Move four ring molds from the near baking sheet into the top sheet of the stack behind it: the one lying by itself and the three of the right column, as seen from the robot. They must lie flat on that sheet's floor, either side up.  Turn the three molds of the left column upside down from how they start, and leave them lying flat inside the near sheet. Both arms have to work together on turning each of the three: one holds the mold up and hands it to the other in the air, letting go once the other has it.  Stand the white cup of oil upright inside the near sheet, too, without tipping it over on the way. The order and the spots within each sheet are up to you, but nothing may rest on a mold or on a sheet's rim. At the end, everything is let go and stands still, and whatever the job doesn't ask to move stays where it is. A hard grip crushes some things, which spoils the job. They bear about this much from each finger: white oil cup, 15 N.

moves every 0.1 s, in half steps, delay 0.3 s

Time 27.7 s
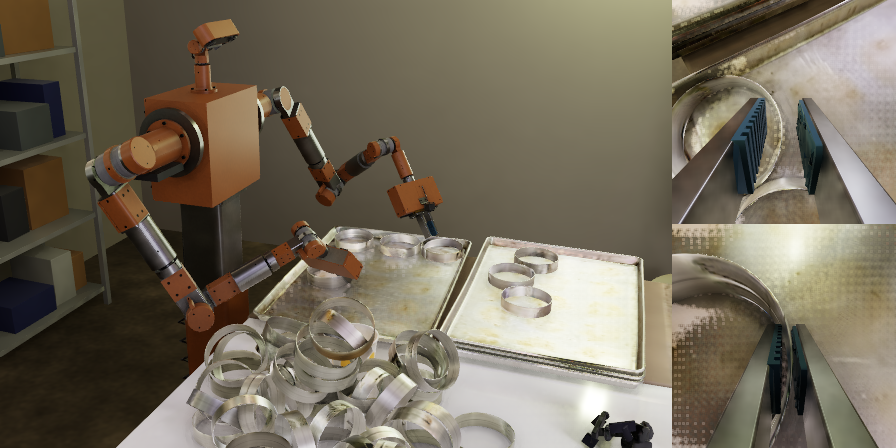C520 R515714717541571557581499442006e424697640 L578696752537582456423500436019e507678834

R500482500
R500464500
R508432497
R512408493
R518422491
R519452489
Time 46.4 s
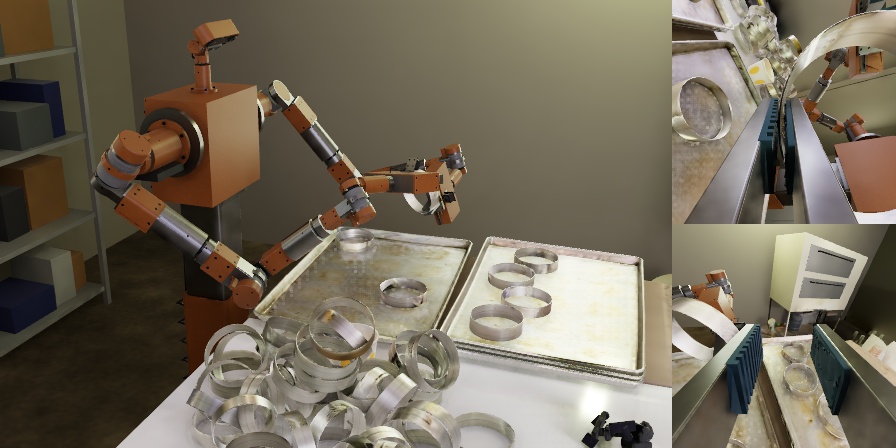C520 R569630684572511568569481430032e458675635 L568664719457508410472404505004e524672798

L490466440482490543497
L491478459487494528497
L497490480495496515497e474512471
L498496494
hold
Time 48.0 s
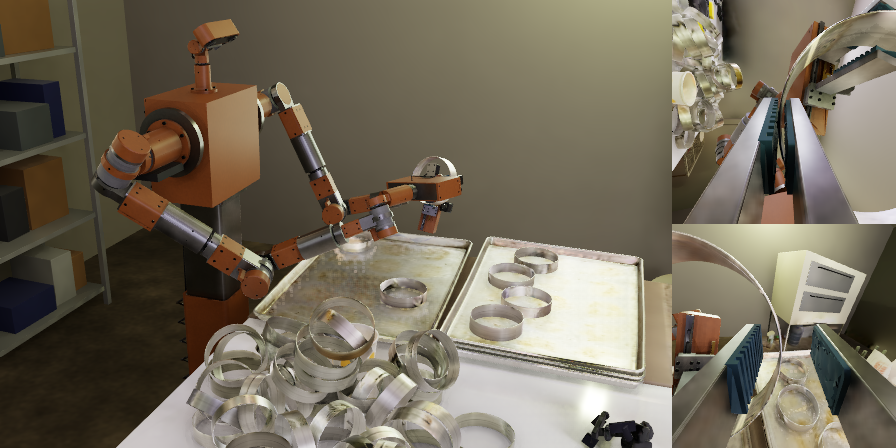C520 R582634691571504570570480431032e462671639 L566652698477470408523406525004e508684780

hold
hold
hold
R500500500500500500468
R500498500500500500468
R500500500500500500478
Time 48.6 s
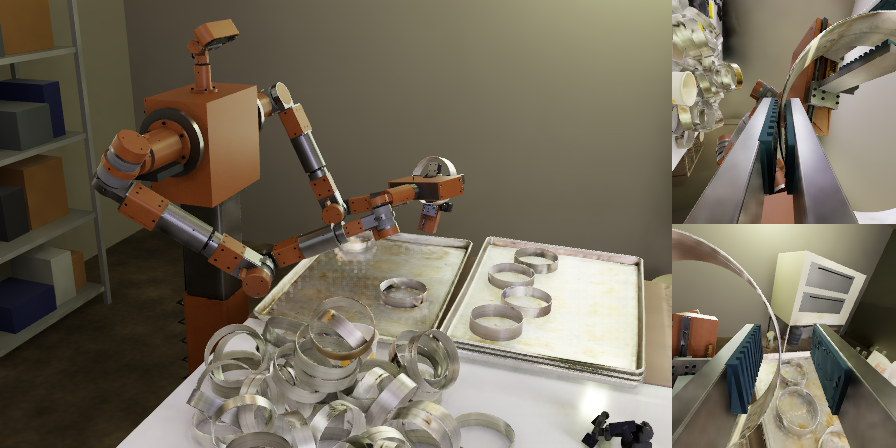C520 R583634692571504570570480431032e462671640 L566652698477470408523406525004e508684780

R498500501500498500490
hold
hold
hold
hold
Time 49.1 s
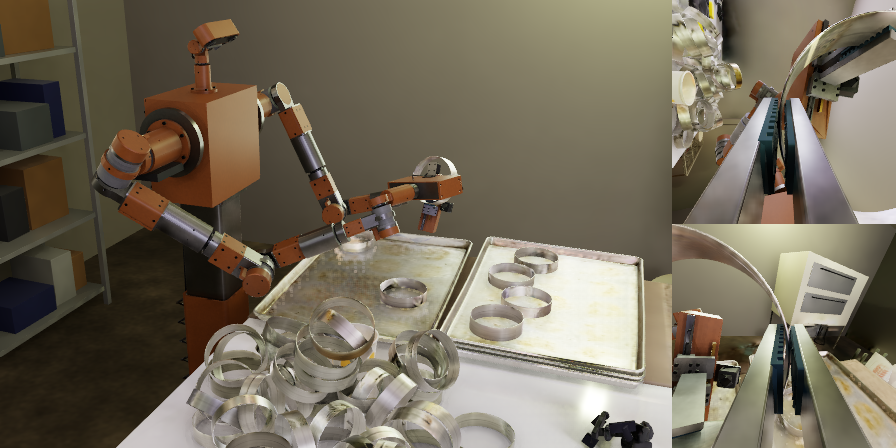C520 R582634693570504571570479432004e462670640 L567652698477470408524406525004e508684780

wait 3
L501500502499500498529
L501502502499500498529
R495498498 L505502502500500504521
R492496495 L508504505501500502509
R464510483 L521520535
R435526475498502501498 L534532562
R432556485482508526498 L514534567505508479500
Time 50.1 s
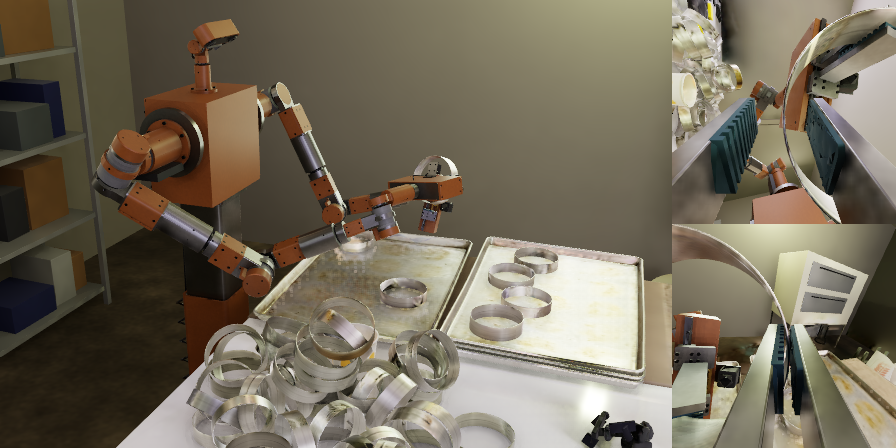C520 R582634692570504571570480432003e462671640 L567652698477470408522406525032e509684781

R435576498469512548498 L489534562510516458500
R427584504466512547498 L476534568512518446500
R422594508467510544498 L468538576515520441500
R419600511467510544498 L462544580514522439500
R419598511467512544498 L459546586514522439500
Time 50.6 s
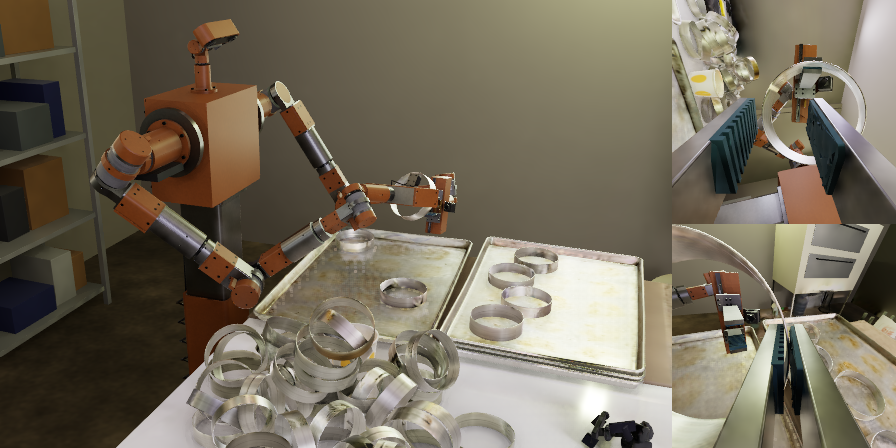C520 R566647689570531564570487430003e456677637 L568661713464480409503402520032e517679790

R417598512469510543498 L459546586516520439500
R417598512470510545498 L457548586516520439500
R423594511467510549498 L455550587514522439500
R430588513465510549498 L458550588514522439500
R440592511475508535498 L458548588516522439500
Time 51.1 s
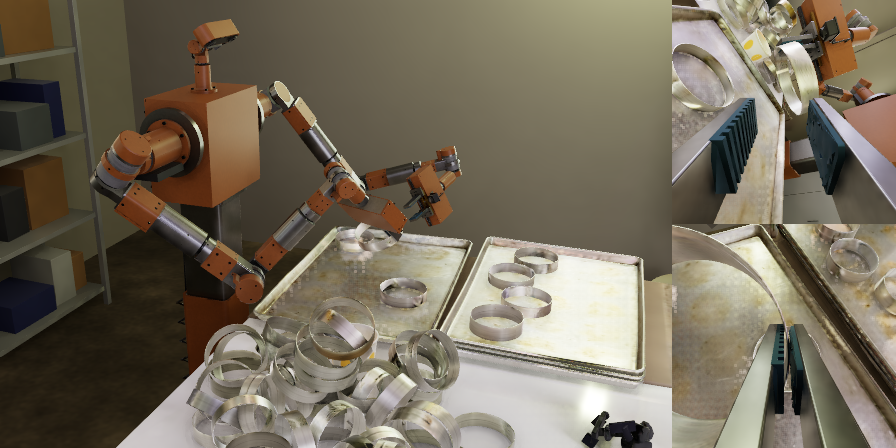C520 R544675691552575541566495425003e456677641 L557672735446519418451414512032e522674805

R448596511485504523498 L455548587516520439500
R465600504493500511498 L456550589516520439500
R484596504 L456550589516522439500
R491572499 L457548586515522441500
R493544498 L457548586515520441500
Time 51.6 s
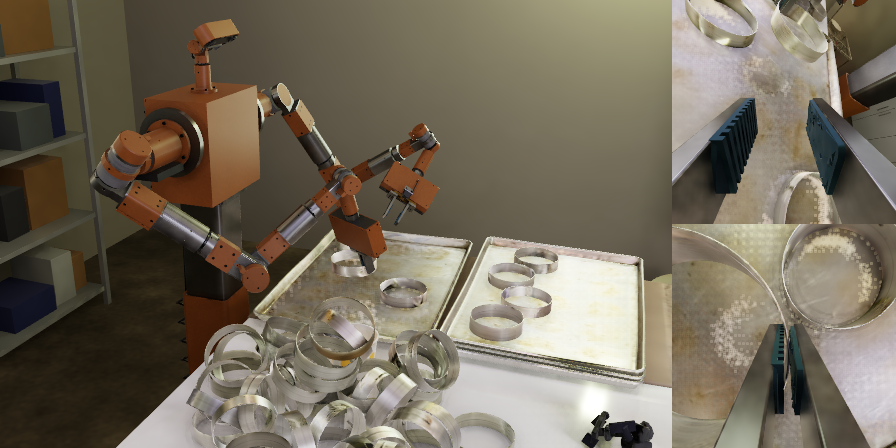C520 R528700694527594519560499420003e455676647 L546685757455560434413454518032e513678822

R497520499 L467536566512514457500
R499506498 L475524543507510474500
L489512521504506488500
L495506508
hold
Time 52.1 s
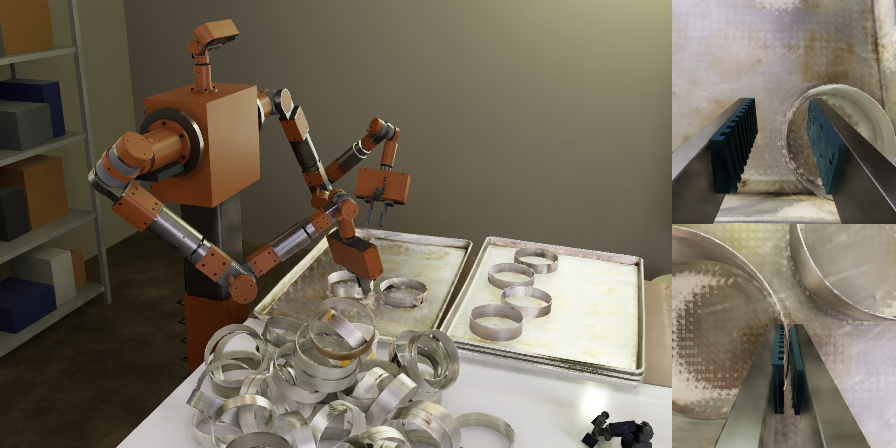C520 R526713693526595519560499420003e449682646 L536696777481583448405497531032e495683838

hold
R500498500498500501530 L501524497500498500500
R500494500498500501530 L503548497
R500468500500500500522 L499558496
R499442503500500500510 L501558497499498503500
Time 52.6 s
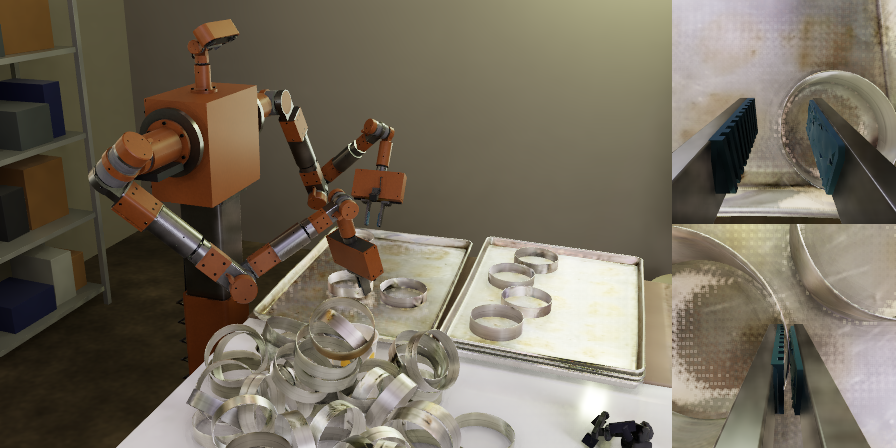C520 R527713693526595519561499420007e449682646 L536698779484585450405501532032e492684839

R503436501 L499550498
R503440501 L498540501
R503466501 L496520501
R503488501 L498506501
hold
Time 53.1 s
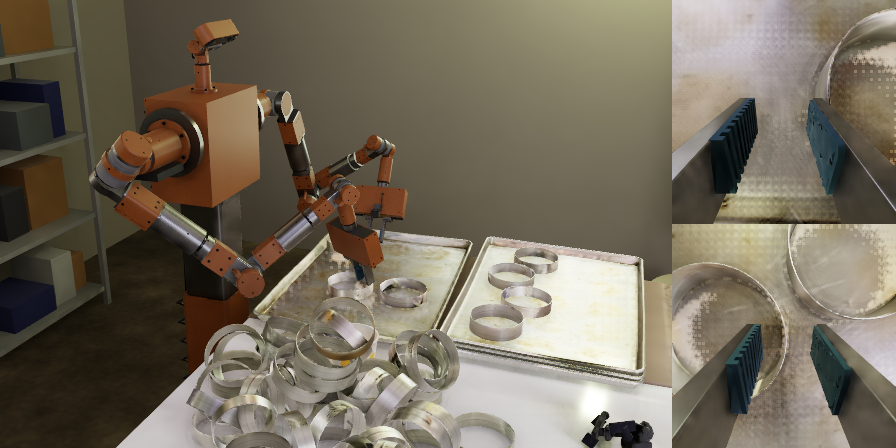C520 R526703693525595518561499421032e453679647 L537711778484585449405501531032e485687838

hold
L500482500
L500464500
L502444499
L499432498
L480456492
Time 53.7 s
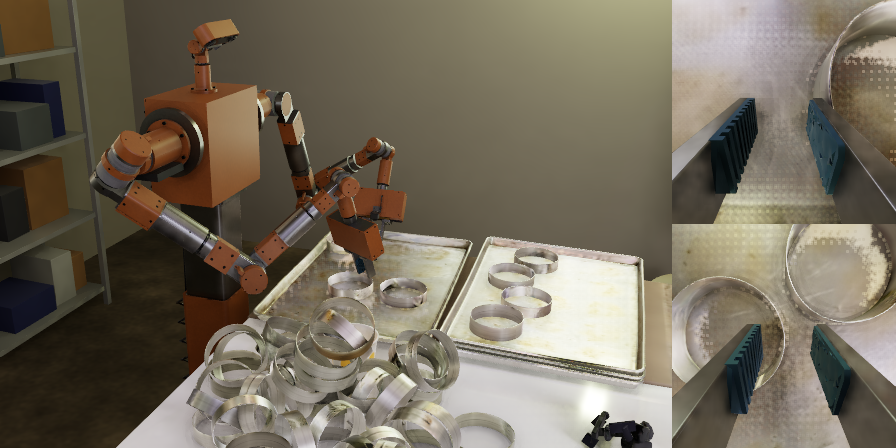C520 R527699693526595518561498421032e455677648 L536711778483584449405500531032e485687838

L463482486
L464518488
L476546492502500499500
L486550497
L493544498
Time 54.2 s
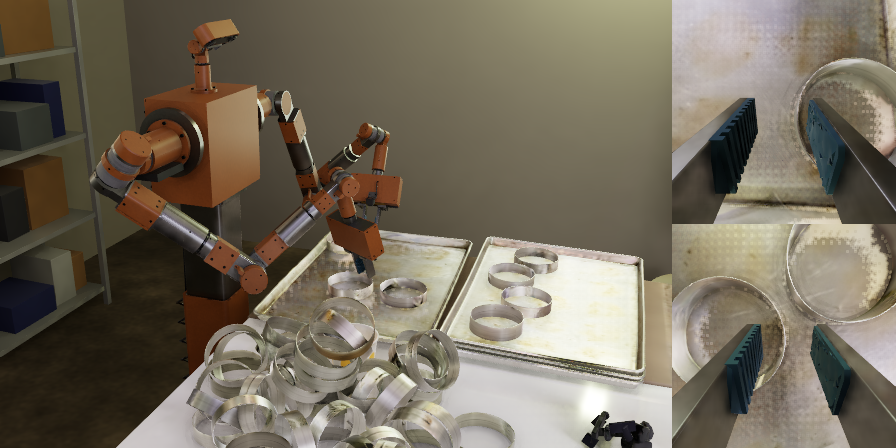C520 R527699693526595518561498421032e455677648 L532700776485585449405501530032e488686838

L497536499
L497532499
L498518501
L498506501
hold
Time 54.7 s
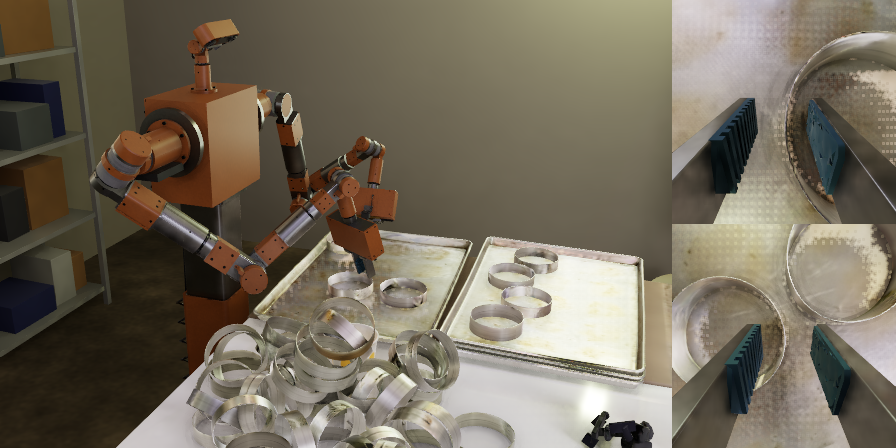C520 R527699693526595518561498421032e455677648 L529711775485585450405501531032e480689837

hold
L500500500500500500468
L500500500500500500468
L500500500500500500477
L500500500500500500490
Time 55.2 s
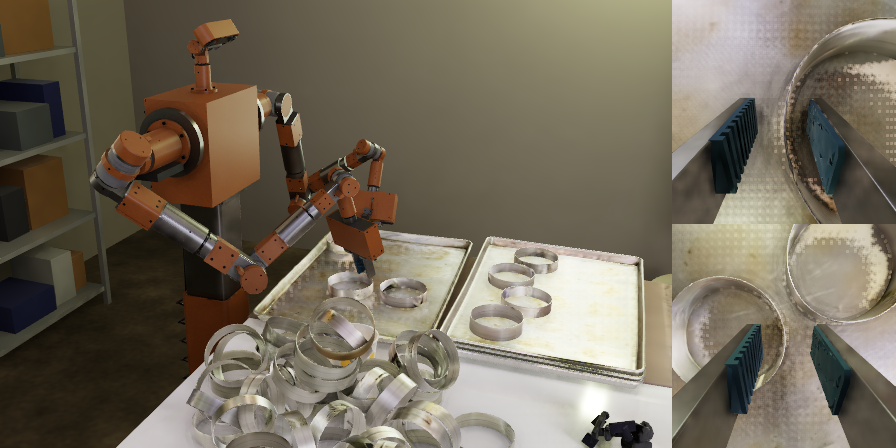C520 R527699693526595518561498421032e455677648 L529713775484585450405500531027e479690837

hold
hold
hold
L500482500
L500464500
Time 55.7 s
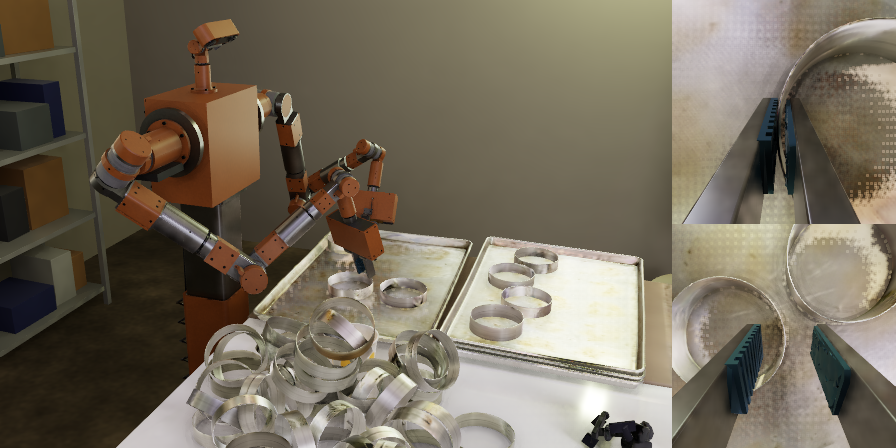C520 R527699693526595518561498421032e455677648 L529713775484585450405501531004e480690837

L505434496
L510408492
L516426486
L519456482
L510480488
L503494497
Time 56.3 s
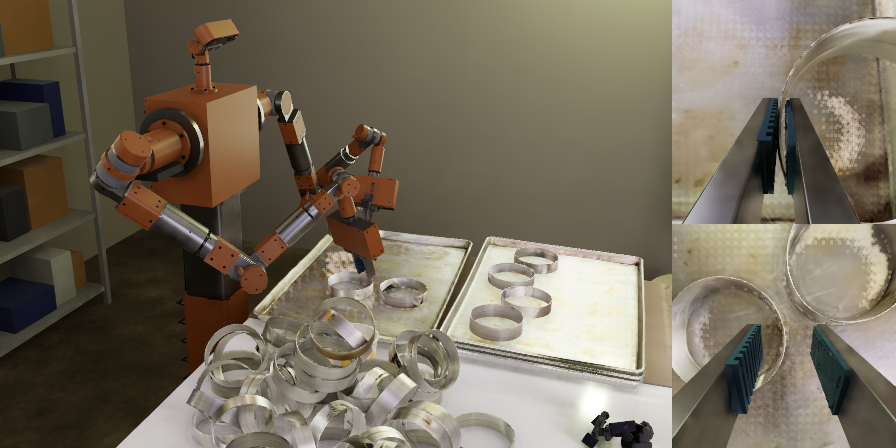C520 R527699693526595518561498421032e455677648 L529699774484585450405500530004e488687837

hold
hold
R510482498504498494500 L506492483498496511496
R519464495510496488500 L513482467494492524496
R538432488518494474500 L528466443490486542496
R556406484523492464500 L538454420485480559496
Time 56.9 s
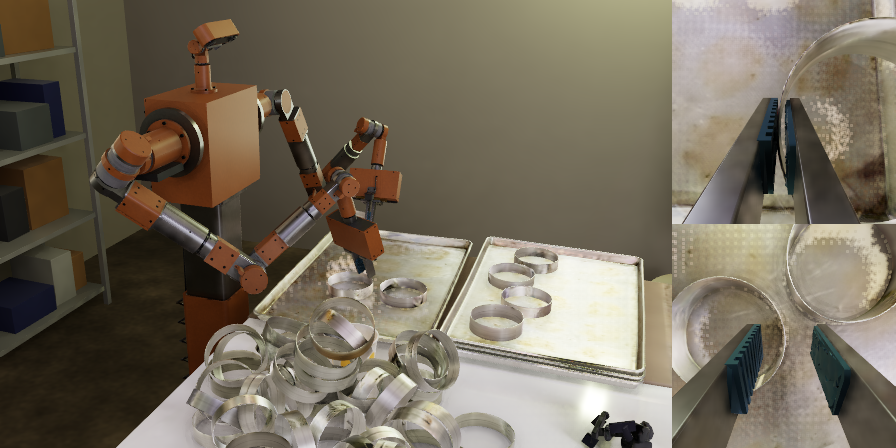C520 R527699693526595519561499421032e455677647 L531694771483585450405499530004e495684835

R561396480524492461500 L543446409484478561496
R560392478526492461500 L543446409485478563496
R560392478526492461500 L543446409484478566496
R560394478527492462500 L543446409483476564496
R560392478527490462500 L541446410485476563496
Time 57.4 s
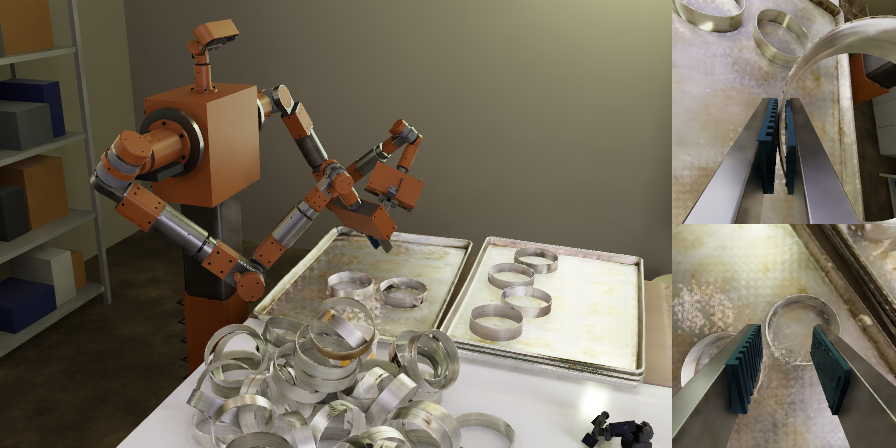C520 R539677691549578538566496425032e456677641 L539685753457564436412456517004e510681822

R560392478526490461500 L542446412486478565496
R560396478527492458500 L544448411484478566496
R557400481529490457500 L543448409483478564496
R559418491528490460500 L541448410483478564496
R564432500525492465500 L542448412484478566496
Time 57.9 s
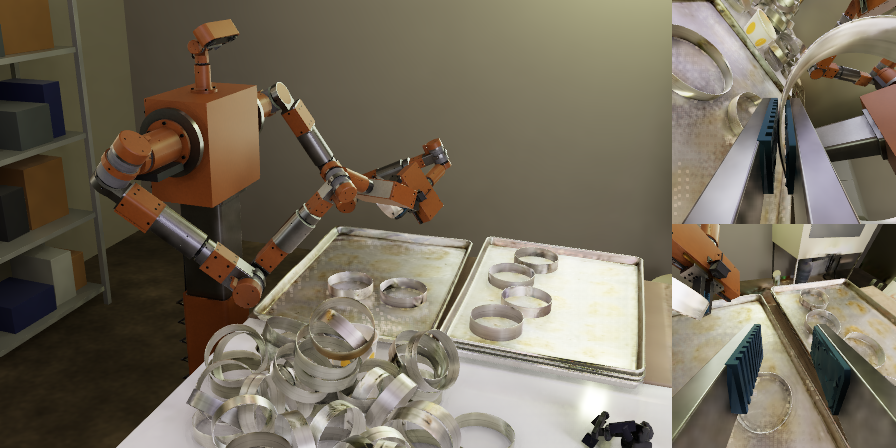C520 R555646686568542560570488430032e457677636 L550671729446522418450414510004e517679804

R552468513517494477500 L541450414486480565496
R541492523512496485500 L541450414485480563496
R521500516506498493500 L530464436488484547496
R504500505 L516478458492490531496
L509490479497494514496
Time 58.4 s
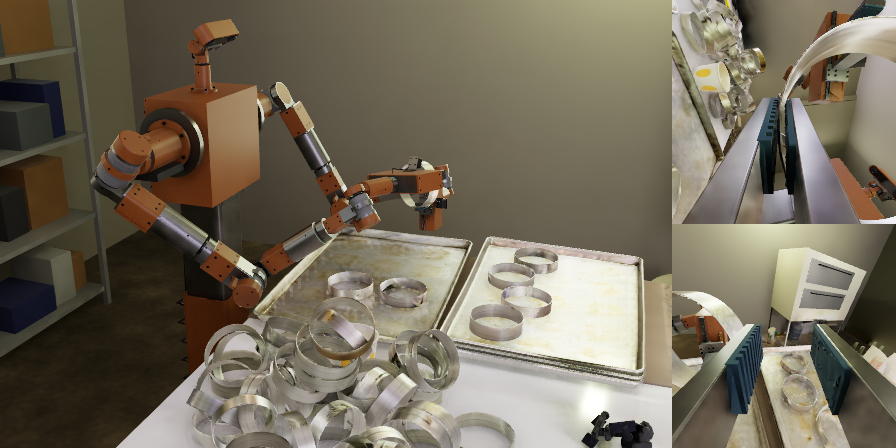C520 R570629685571506570570480431032e458675636 L563656706465481408505402519004e513682788

L500496494
hold
hold
hold
R513506506
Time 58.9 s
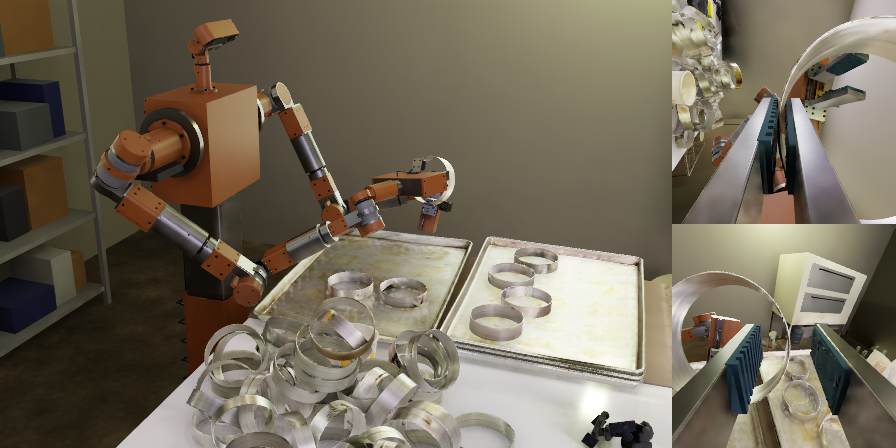C520 R572630687570504571570480432032e458675638 L566652698476470408523406525004e508685780

R525512510
R534516522
R539518530497500499500
R529514528
R518508519
R508504510
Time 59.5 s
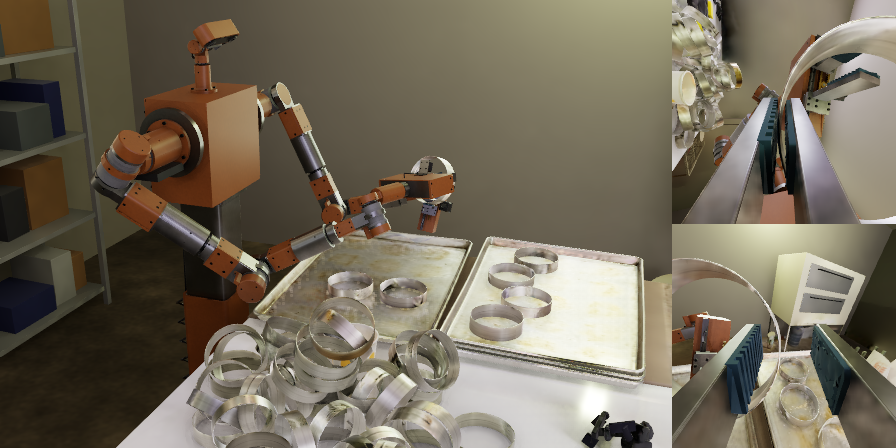C520 R578632690571504571570480431032e460673639 L566652698476470408523406525004e508685780

R501500504
hold
hold
R500500500500500500468
R500500500500500500468
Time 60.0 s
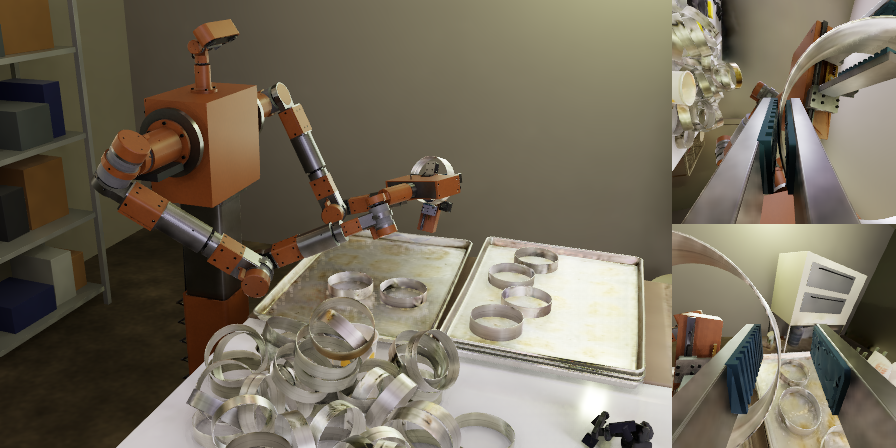C520 R581633693571504571570480431032e462671641 L566652698476470408523406525004e508685780

R500500500500500500478
R500500500500500500490
hold
hold
hold
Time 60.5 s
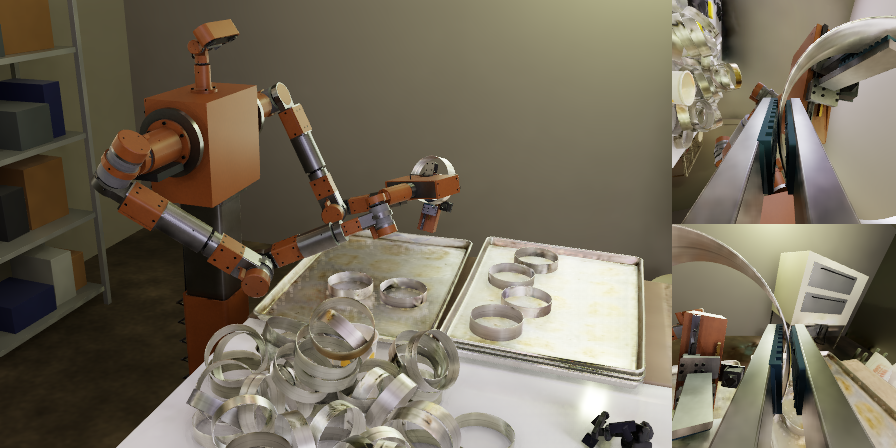C520 R581634694570504571570478432005e462671641 L566652698477469408524406525004e508685780

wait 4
L503500501500500500528
R499498498 L503500501500500500528
R497498497 L503504503501502504520
R493498494 L507504506500502504508
R466504476 L529512532
R440512460 L548520555
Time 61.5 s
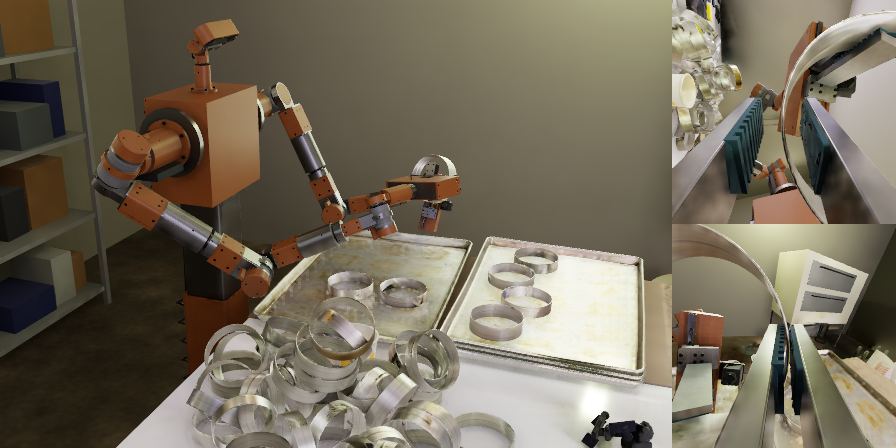C520 R581634694570504571570480432003e461672641 L567652698477469408522406526027e508684781

R431544457485504518498 L546514590
R428570461470506539498 L535506613
R423576460468506540498 L523502590
R421580459468506535498 L513500559
R417588460470504535498 L506500528
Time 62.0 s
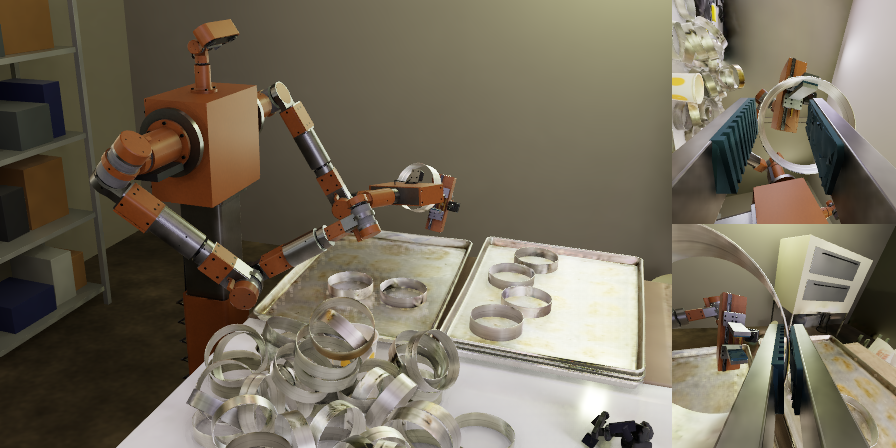C520 R568640686570517569571483432003e456678636 L574656712476469408523406525031e514681788

R418586458470504535498 L505500509
R416588458471504536498
R417586460471504536498
R417586460471504536498
R417586460470504535498
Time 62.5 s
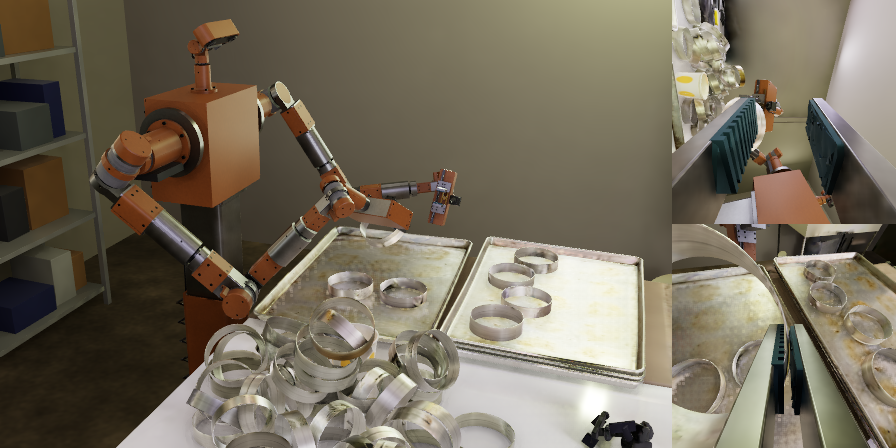C520 R546663676559559555573490432003e454680627 L577656724477470408523406525031e516680795

R420586462466504540498
R423584465465506545498
R438588470475504531498
R447594477487500516498
R464598483493500509498
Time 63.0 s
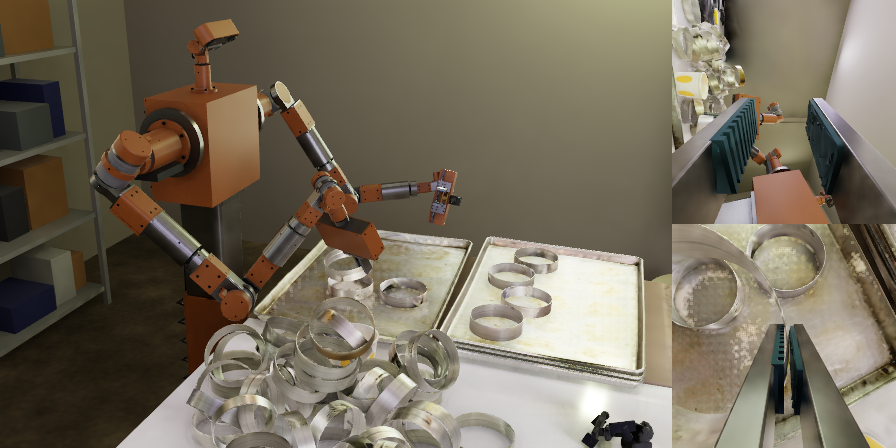C520 R523687665533589531572498430003e452682622 L577656724477469408523406525031e516680795

R482592492
R490566497
R493542498
R497518499
R497506499
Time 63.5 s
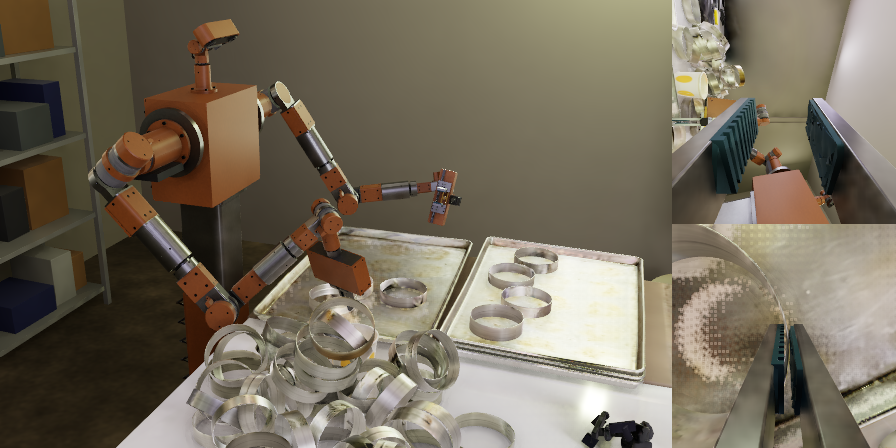C520 R515710661522595522570500429003e443688620 L577656724477469408523406525031e516680795

hold
hold
R500498500500498500534
R500494500500498500534
R502472499499500498525
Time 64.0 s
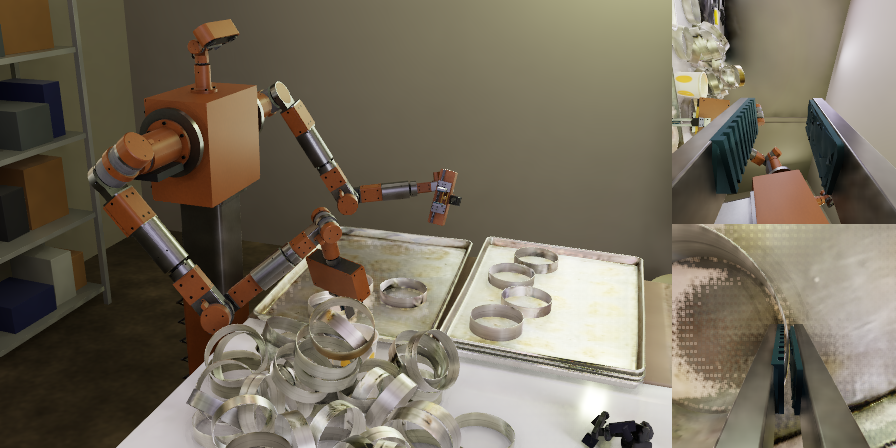C520 R514714661522595522571500429003e441689620 L577656724477469408523406525031e516680795

R500450500500500500513
R506416481502502499500
R509392460
R513420444495530487500
R516460439490558478500
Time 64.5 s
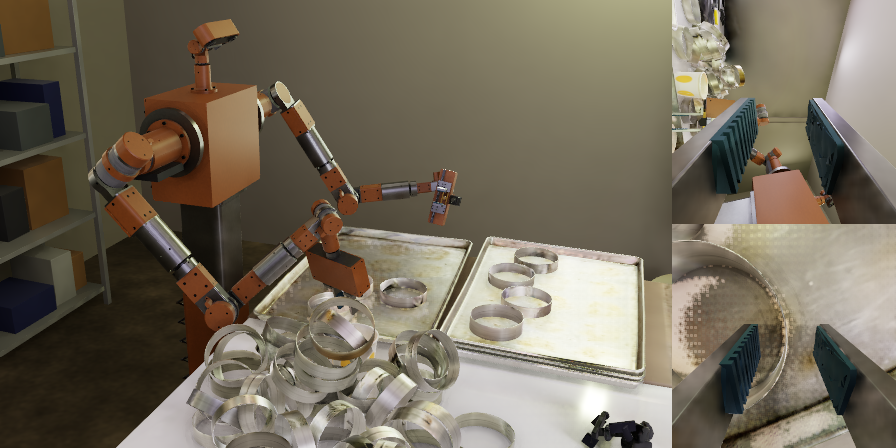C520 R514707660521595521571500429036e443688619 L577656724477469408523406525031e516680795

R511484421490564478500
R512492406490564478500
R511496398490562480500
R512494400490562480500
R508496424493546486500
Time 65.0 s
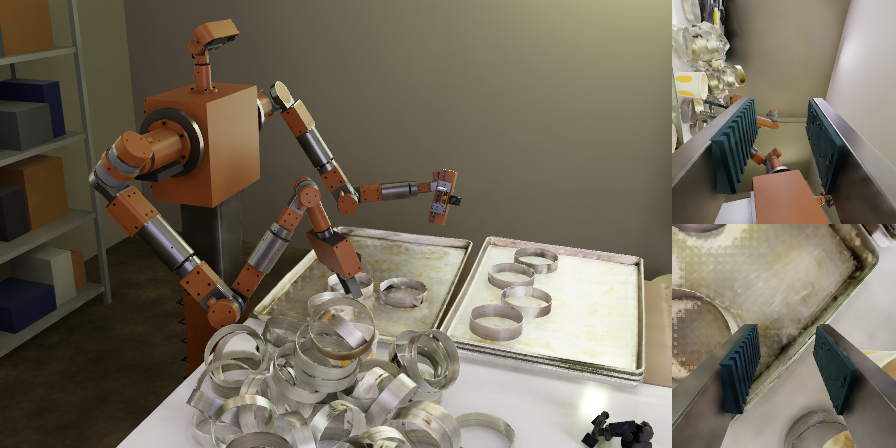C520 R517692642540591503536487408036e446685616 L577656724477469408523406525031e516680795

R506498453495530491500
R502500478498514494500
hold
hold
hold
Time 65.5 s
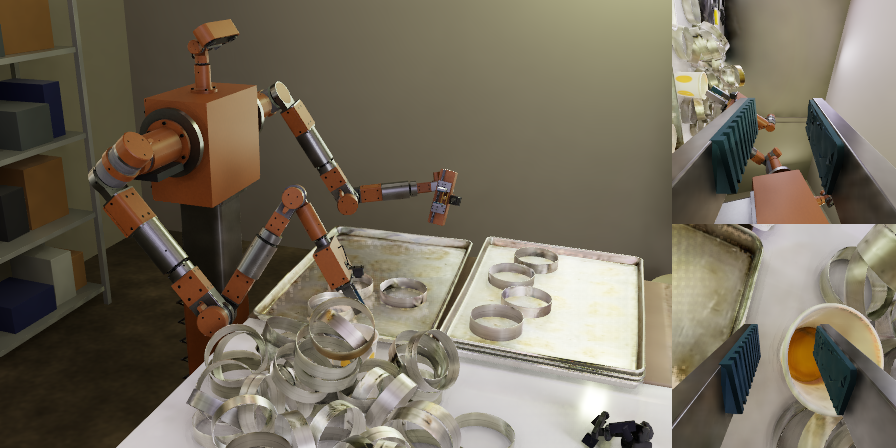C520 R520691622548585477492479403036e441688613 L577656724477469408523406525031e516680795

hold
R498514494
R497530491501502502500
R497534491
R498528494
R498524494
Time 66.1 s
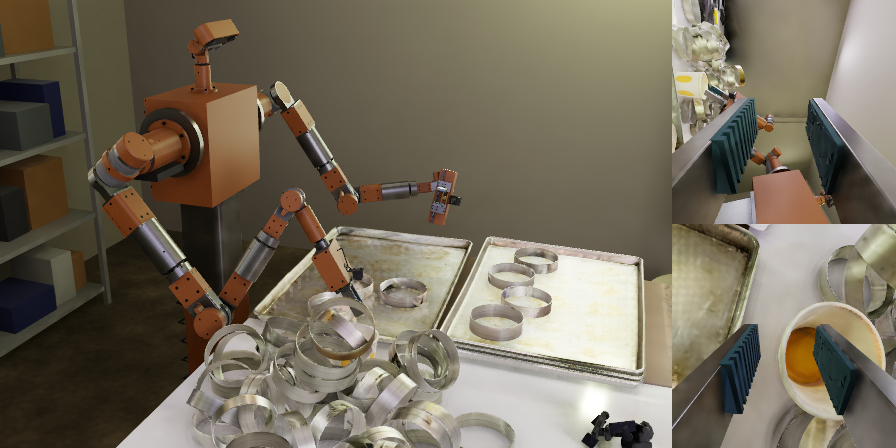C520 R520692621549584477491479403036e439689613 L577656724477469408523406525031e516680795

R499522496
R497514499
R497504499
hold
hold
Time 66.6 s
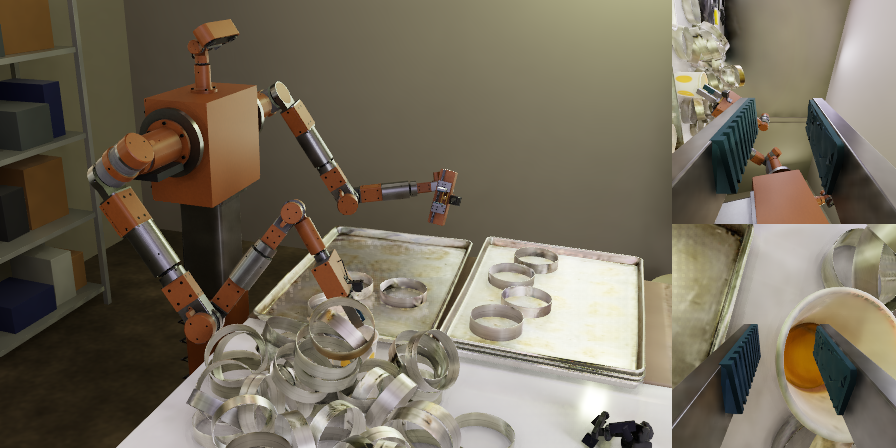C520 R519698620548584477491479403036e435692612 L577656724477469408523406525031e516680795

hold
R500514500
R501526497
R498532494
R498532494
R497520497
R497506499
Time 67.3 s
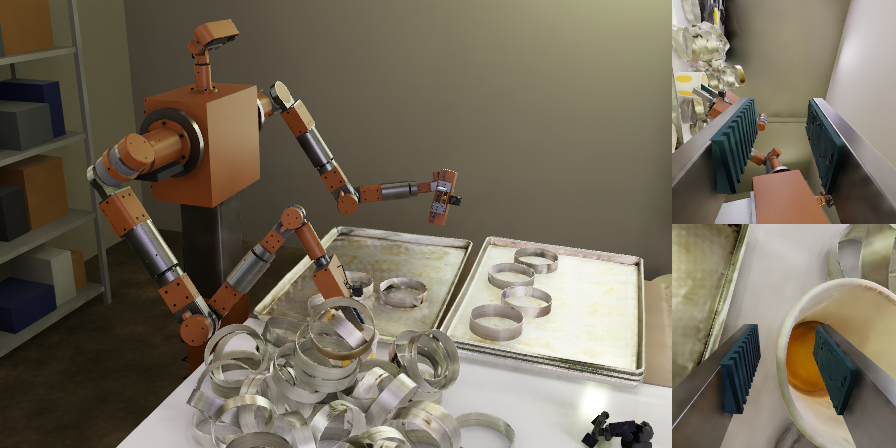C520 R520702619549584477491479403036e432693612 L577656724477469408523406525031e516680795

hold
hold
R500500500500500500473
R500500500500500500473
R500500500500500500482
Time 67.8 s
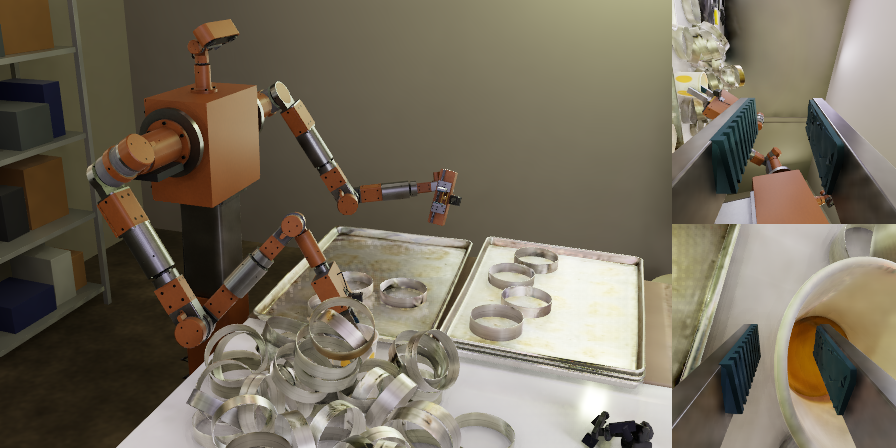C520 R519705619548585477491479403036e430694612 L577656724477469408523406525031e516680795

R500500500500500500494
hold
hold
hold
hold
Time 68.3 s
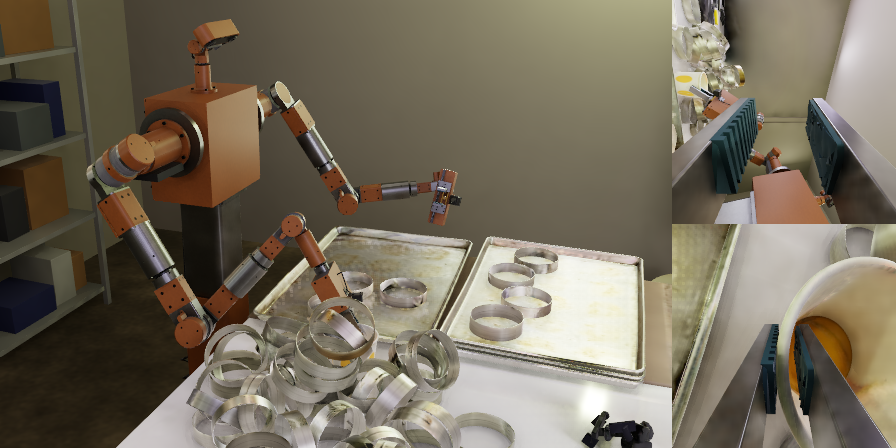C520 R519705619548585477491479403010e430694612 L577656724477469408523406525031e516680795

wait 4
R500486500
R500470500
R503440501
R503414501
R504424500
R504446500
R503474501
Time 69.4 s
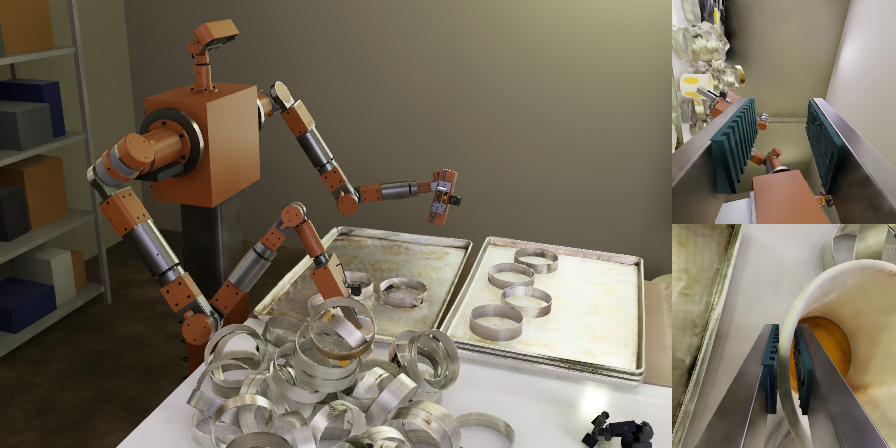C520 R518698619547585477490479403009e435691612 L577656724477469408523406525031e516680795

R503492501
hold
hold
R509500518
R518500538
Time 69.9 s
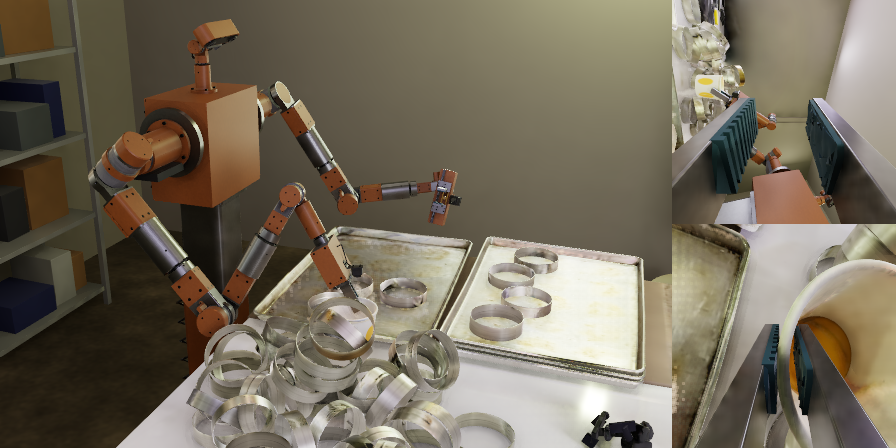C520 R519688619547585477490479403009e443687612 L577656724477469408523406525031e516680795

R528498564
R534498581
R536498587
R536498587
R536498587
R537498589
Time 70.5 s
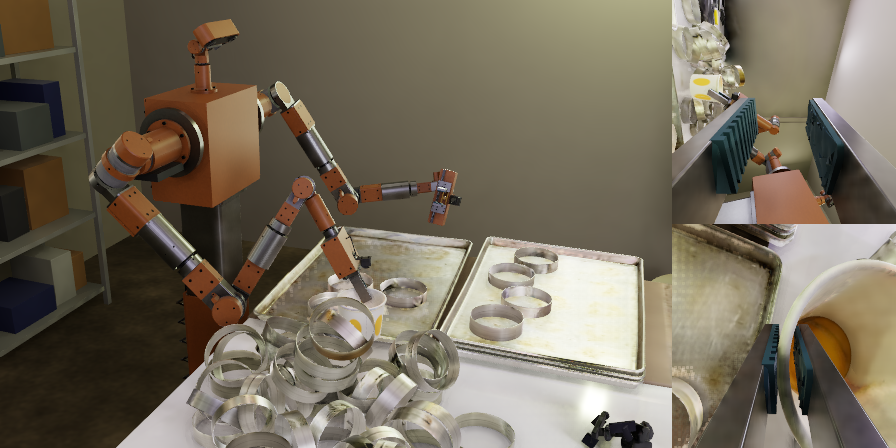C520 R525688633548585477490479403009e448685622 L577656724477469408523406525031e516680795

R536500587
R536502587
R534520579
R532538574
R516548543
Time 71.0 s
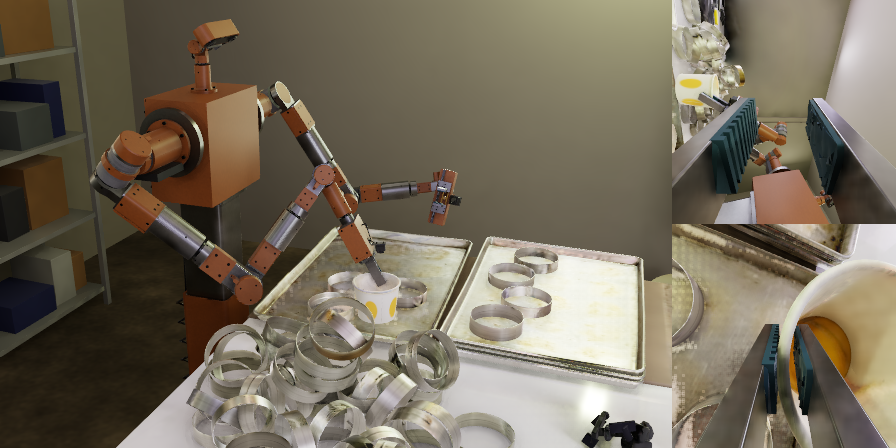C520 R535688655548585477490479403009e454680637 L577656724477469408523406525031e516680795

R502548516
R498540501
R499530498
R497516499
R498504501
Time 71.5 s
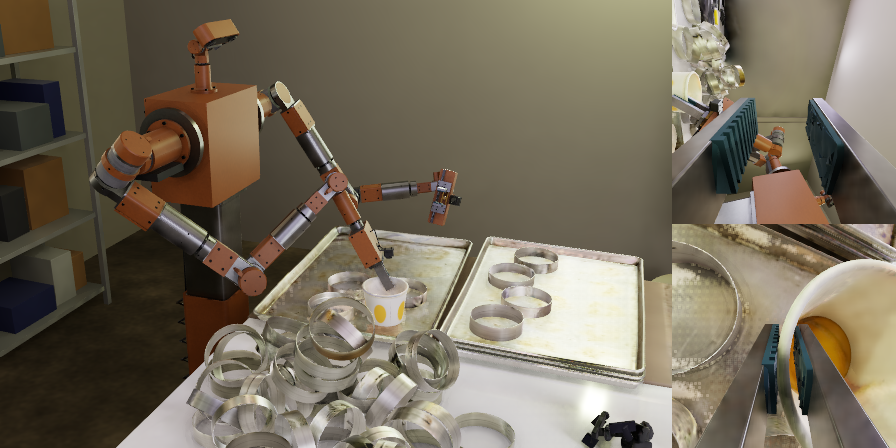C520 R540699667548585477491479403009e453679645 L577656724477469408523406525031e516680795

hold
hold
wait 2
R500500500500500500527
R500498500500498500527
R500498500500500500519
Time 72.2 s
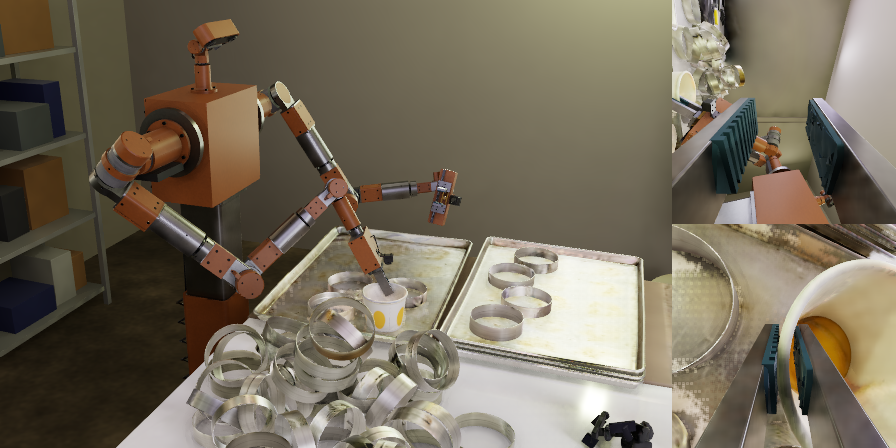C520 R540702667547585477490479403009e452680645 L577656724477469408523406525031e516680795

R500498500500500500506
R501482504
R501466504
R502434510
R503410514
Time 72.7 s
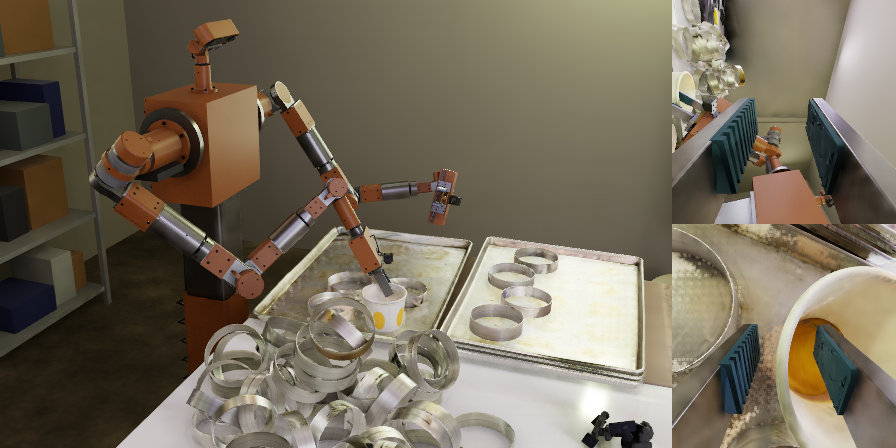C520 R540701667548585477491479403036e452680645 L577656724477469408523406525031e516680795

R505424513
R503450509
R501476504e518484491
R501492502e511494490
hold
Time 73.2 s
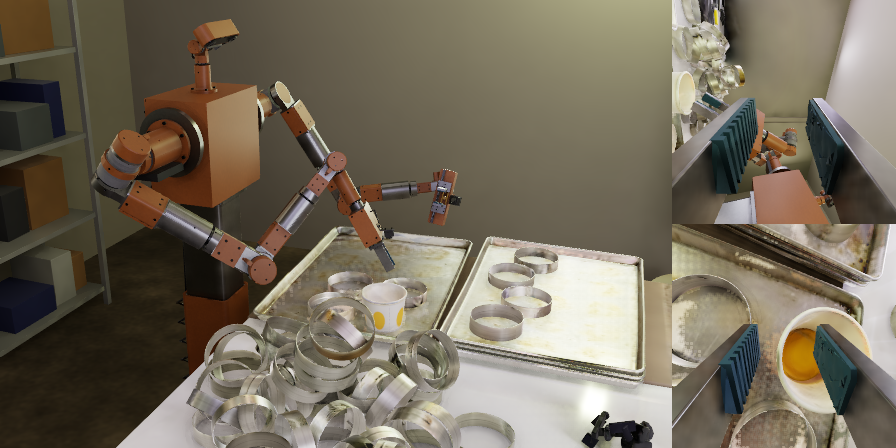C520 R541684669548585477491479403036e459673648 L577656724477469408523406525031e516680795

hold
hold
hold
hold
hold
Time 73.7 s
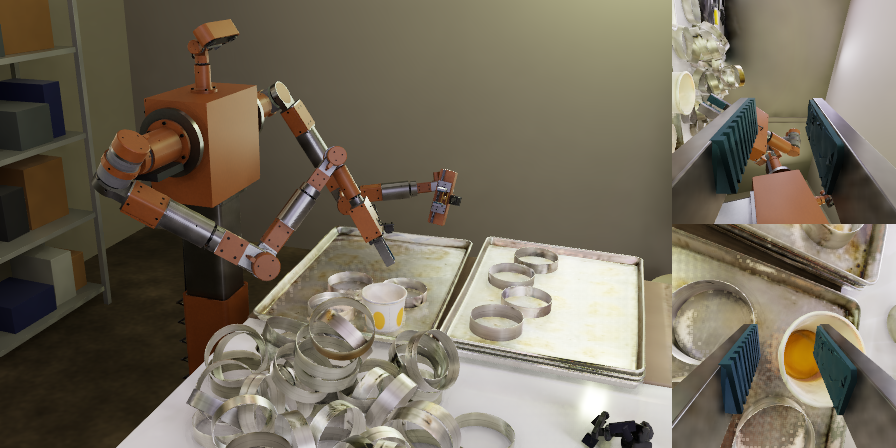C520 R541682670549585478491479403036e461671647 L577656724477469408523406525031e516680795

hold
hold
hold
hold
hold
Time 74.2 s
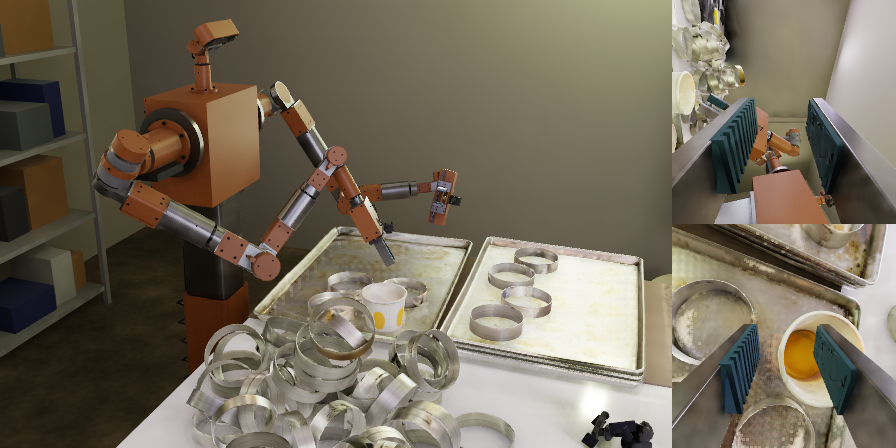C520 R541682670548585478491479403036e461671647 L577656724477469408523406525031e516680795

hold
hold
